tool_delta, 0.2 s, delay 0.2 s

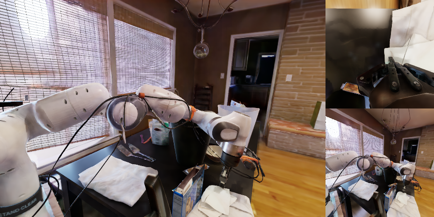R 283 500 641, -14 99 0, -54 -8 -84, 0. Camera 543, 0 22 98, 100 -1 0

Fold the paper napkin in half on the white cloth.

R501503499499501500500
